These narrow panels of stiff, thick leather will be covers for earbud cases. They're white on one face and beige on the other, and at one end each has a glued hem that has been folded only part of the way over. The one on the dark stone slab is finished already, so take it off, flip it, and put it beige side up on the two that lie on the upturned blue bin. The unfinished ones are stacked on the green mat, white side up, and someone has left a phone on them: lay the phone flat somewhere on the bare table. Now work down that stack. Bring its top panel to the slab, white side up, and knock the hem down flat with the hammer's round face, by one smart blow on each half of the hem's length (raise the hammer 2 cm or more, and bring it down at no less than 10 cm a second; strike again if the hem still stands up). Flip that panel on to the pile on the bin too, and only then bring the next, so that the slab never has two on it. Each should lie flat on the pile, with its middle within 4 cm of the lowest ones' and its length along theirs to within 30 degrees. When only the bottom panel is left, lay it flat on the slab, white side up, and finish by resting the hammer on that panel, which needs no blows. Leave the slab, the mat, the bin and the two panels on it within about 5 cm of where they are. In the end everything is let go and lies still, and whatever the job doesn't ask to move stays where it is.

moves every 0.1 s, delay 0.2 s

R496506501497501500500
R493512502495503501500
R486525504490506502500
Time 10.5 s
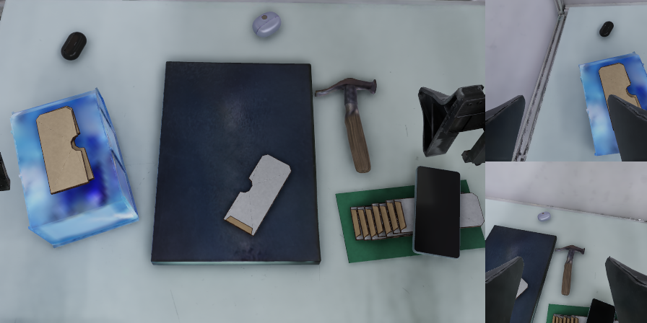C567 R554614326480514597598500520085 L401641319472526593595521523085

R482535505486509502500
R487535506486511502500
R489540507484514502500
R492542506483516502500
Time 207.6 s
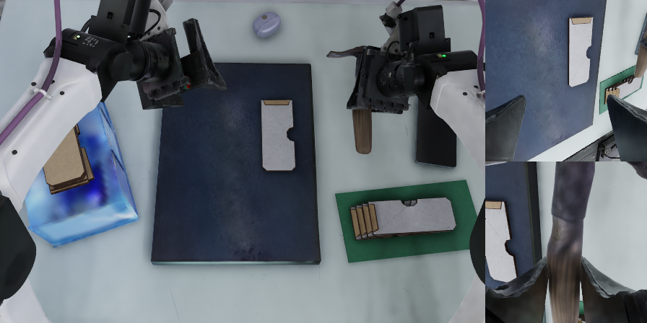C567 R547697367475586545596528501031 L476678359550576541583444502084

R517541495488490478490
R513535491489493484490
R509533491491495489490
R505529494494496493490
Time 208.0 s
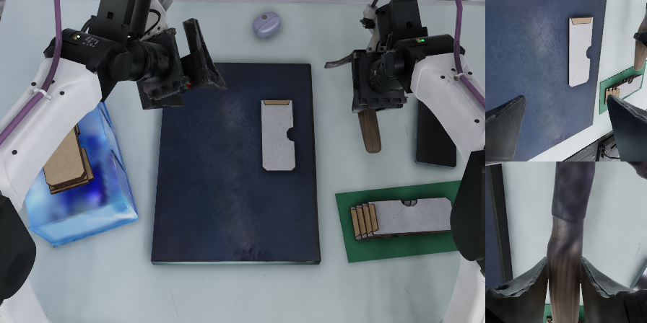C567 R550704368490593536599508509031 L476678359550576541583444502084

R502527496496497495490
R500529496496497496490
R500531495496498497490
R500534493495498497490
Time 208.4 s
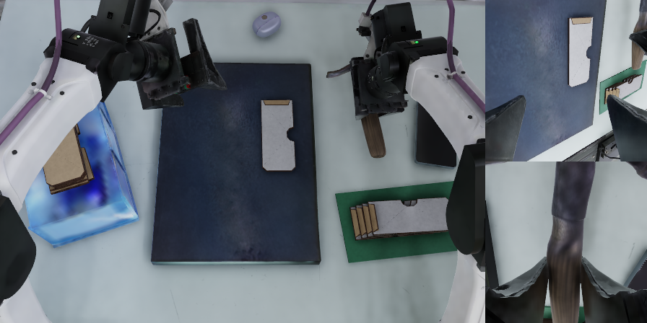C567 R552707368493594534599503511031 L476678359550576541583444502084

R500535491494498497490
R500535492494498497490
R500533492494498497490
R500530492495498497490
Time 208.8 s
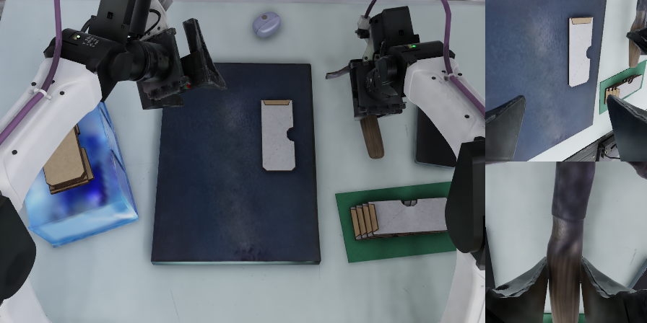C567 R552710368494594535599503511031 L476678359550576541583444502084

R500527491495498497490
R500525491495498497490
R500523491495498497490
R500522491495498497490
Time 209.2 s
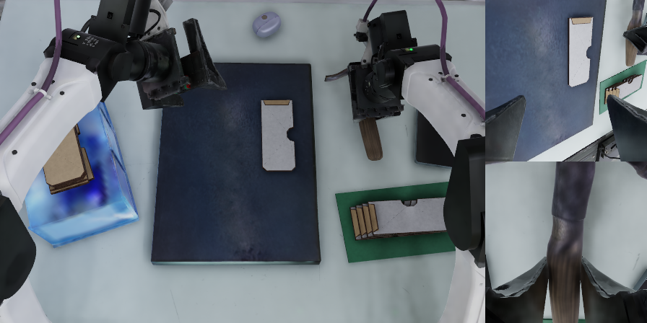C567 R552712368494594535599503511031 L476678359550576541583444502084

R500521491494498497490
R501515493495499498490
R501507496
R502499498
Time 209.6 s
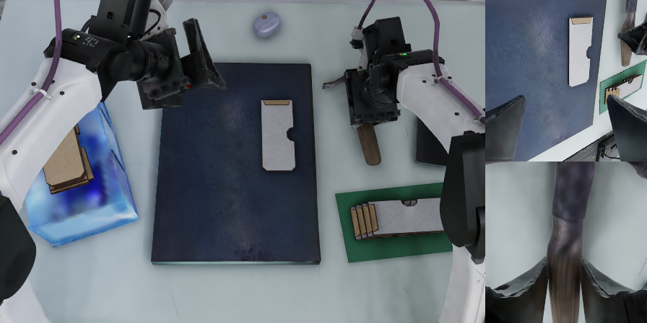C567 R552717367495595531599501512031 L476678359550576541583444502084

R502499498
R501499498
R501499498
R501499498
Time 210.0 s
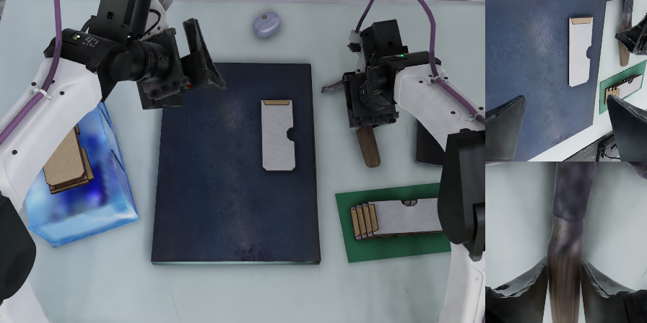C567 R552718366495595531599501513031 L476679359550576541583444502084

R501499498
R501499498
R501499498
R501499498
R501499498
R501499498500500500534
R501499498500500500534
R501499499500500500529
hold
R501494499
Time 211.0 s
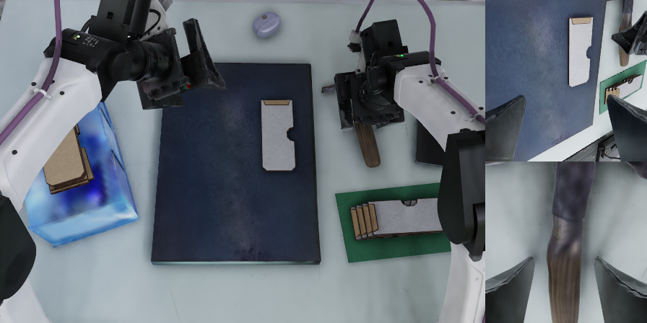C567 R552718366495595530599501513063 L476678359550576541583444502084

R500488499
R498474499
R496461501
R484455505502501500519
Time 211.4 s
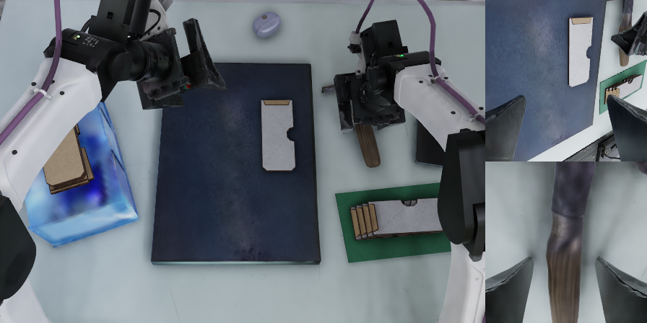C567 R552718365496596529599501513064 L476679359550576541583444502084

R471454507502502501519
R458467503501504501514
R450482497498505501500
R451496494496506500500
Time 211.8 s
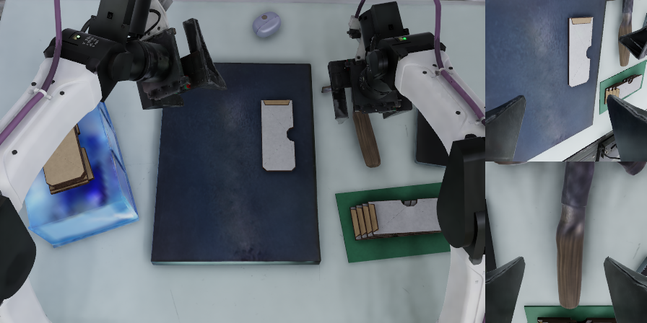C567 R548707367496595530599500513083 L476679359550576541583444502084

R454505495495508500500
R456511497494509499500
R457512497494509499500
R456511498495509499500
